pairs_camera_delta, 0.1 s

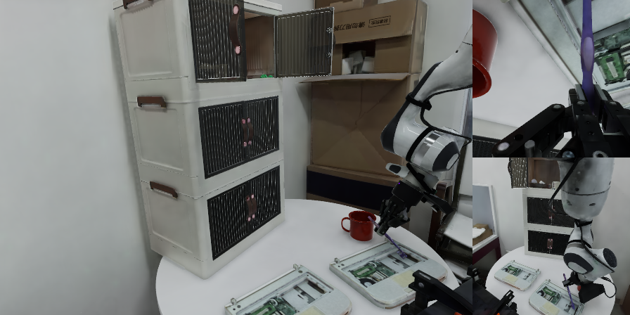R 440 222 873, -48 84 24, -6 24 -97, 13. Camera 580, -6 -96 -26

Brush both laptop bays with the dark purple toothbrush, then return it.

position x=+14 y=+4 z=-24 rotation rx=-0.2 ry=-0.1 rz=-0.2 grip=-12
